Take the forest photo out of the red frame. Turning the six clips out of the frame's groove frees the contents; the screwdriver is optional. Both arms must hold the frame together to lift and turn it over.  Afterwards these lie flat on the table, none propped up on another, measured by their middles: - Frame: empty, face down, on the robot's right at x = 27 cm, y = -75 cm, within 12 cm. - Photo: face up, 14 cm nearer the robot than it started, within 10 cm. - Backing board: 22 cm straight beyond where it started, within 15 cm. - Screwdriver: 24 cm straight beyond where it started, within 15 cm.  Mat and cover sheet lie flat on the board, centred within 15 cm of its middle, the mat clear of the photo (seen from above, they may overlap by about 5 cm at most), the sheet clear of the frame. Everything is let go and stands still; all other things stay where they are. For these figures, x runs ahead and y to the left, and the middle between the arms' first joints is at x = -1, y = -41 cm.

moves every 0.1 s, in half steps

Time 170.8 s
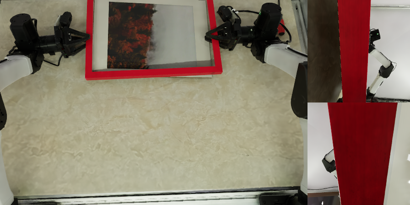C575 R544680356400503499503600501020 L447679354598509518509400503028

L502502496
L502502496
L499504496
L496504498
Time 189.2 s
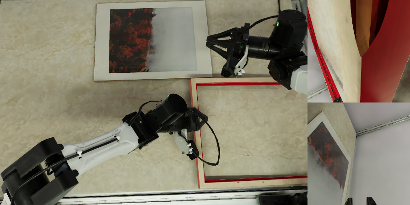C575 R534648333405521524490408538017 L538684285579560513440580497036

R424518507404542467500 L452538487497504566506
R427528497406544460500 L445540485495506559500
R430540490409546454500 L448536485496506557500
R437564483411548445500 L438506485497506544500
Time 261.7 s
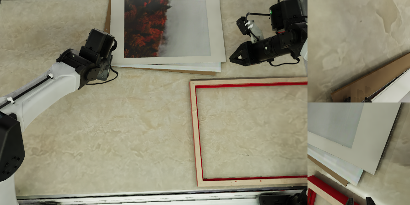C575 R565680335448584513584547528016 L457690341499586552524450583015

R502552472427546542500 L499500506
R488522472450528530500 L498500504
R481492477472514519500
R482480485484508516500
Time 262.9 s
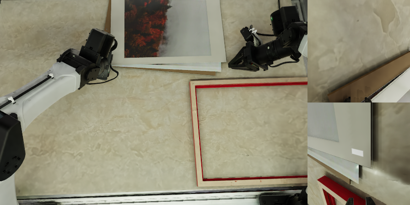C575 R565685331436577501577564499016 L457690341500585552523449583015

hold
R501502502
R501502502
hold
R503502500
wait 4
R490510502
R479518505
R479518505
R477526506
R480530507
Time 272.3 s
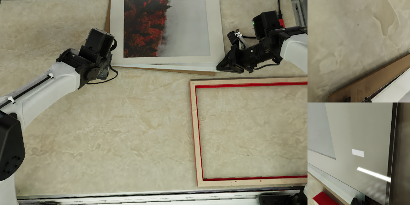C575 R556692332437577501577563497006 L456690341498585552523450583015

L492450499
L494450502
R504502502 L499452506506500498500
R506502501 L501450509508500497500
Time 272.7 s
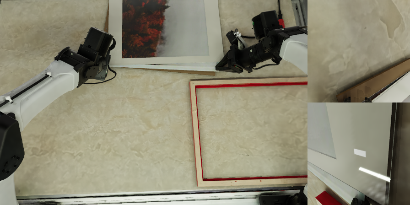C575 R555692332436577501576564498006 L455690340498587549524453585015

R506502501 L500436486508500497518
R506504501 L497422461510500498518
R507502500498502504500 L491414438510500498512
R512500499497502509500 L486420424510498500500
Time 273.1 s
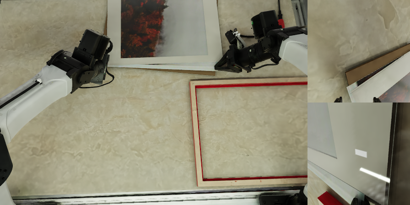C575 R554691332434575501575566499006 L456682333501587550524452584033

R515500497493502515500 L511432436519498496500
R514500495493500517500 L533448443529498492500
R519504496492502513500 L530466467527496493500
R520496498490504517500 L546466490536494489500
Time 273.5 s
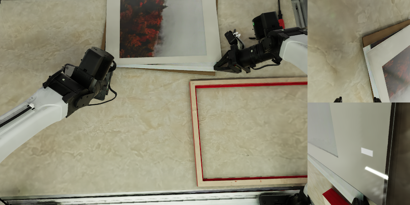C575 R553691332429570499570571499005 L462678321507585553527447581033

R519484499486504522500 L556460510546492485500
R516484499487504519500 L540460516542490487500
R515482497484504523506 L555456515546490485500
R514480492481504525500 L564450521551490482500
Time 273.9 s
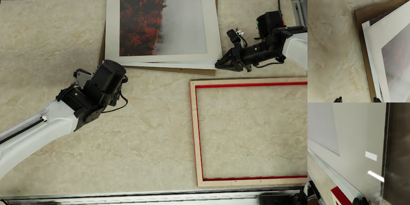C575 R553689333422562498563578496004 L471678320513577563525436573033

R513482491482504523500 L548452523545488484500
R514478492480506521500 L555462520545490484500
R514472492479506519500 L560468524546490482500
R513476494481506515500 L544478525540488487500
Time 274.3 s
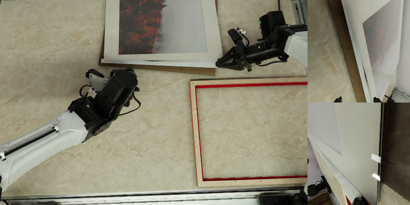C575 R553686333416554495555583492003 L482673320520564574520423561033

R514474495481506515500 L554492521539490485500
R516474491480506517506 L559494522542490483500
R515478494481506515500 L543490523539488485500
R515478494482506513500 L549490522539490485500
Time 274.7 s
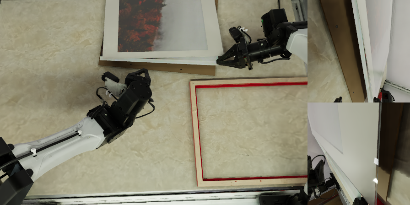C575 R553683333413549494549586489002 L493676321525553581516415551033

R515480494482504510500 L544480525537490484500
R517480496483504507500 L545476530540490484500
R517486496485504506500 L534472528534490486500
R517488493485504506500 L531464530532490487500
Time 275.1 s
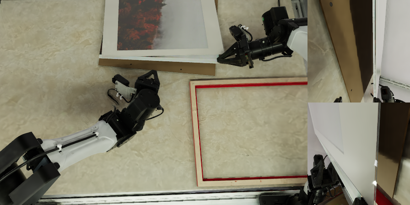C575 R553680334412546493547587486002 L499679321528544585513410542033

R517490493485504506500 L525458529531490485500
R517490493486504505500 L525462529530490487500
R517490493485506503500 L522472524528490491500
R517492493485506503500 L517476520524490493500
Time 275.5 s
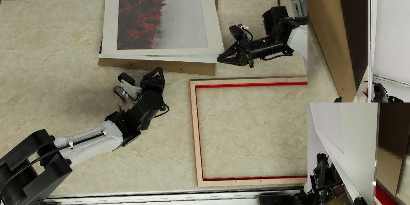C575 R553680334411545492545588485002 L504678324529536588509407535033

R518490495487506502500 L514474520523490491500
R518490495485506503500 L514472520523490491500
R518490495485506503500 L514472520521490492500
R518490495485506503500 L510474518520490493500
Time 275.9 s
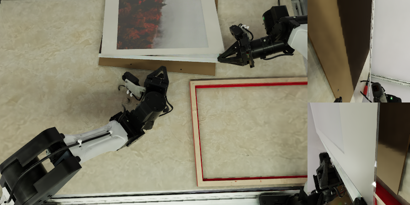C575 R553679334411544492545588483002 L507678325530532590507405531033

R519494496487506502500 L502474513515490494500
R517496496487506502500 L496474512514490495500
R518498497490504502500 L494474512514490495500
R517498496490504502500 L494474512514490495500
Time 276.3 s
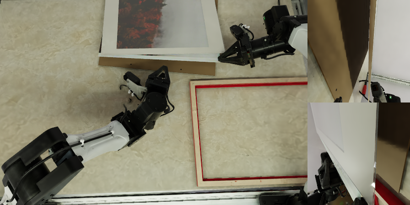C575 R553678334410543491544588482002 L508678325531530590506405529033

R517498496490504502500 L494476512514490495500
R513500494493504500500 L494480509510492498500
R505502494494502499500 L497486507508494497500
R500504493 L498492504
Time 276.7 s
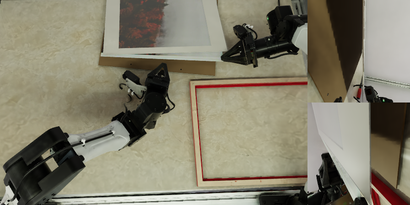C575 R555678334410542492543588480002 L507675327528525593504403525033

R500504493
R498504494
R498504494 L499506498
R499502496 L500504497
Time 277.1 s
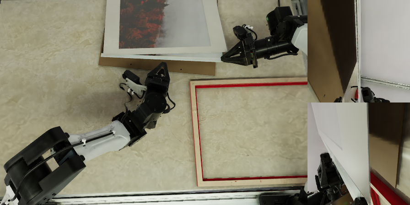C575 R555678333410542492543588479002 L507674327527523593503403523033

L500504497
L500506497
L500504497
L500506497
L500504497
L500504497
L499504498
L499504498
L499504498
L499504498
L499504498
L499504498
L499504498
L501508516
L505512531
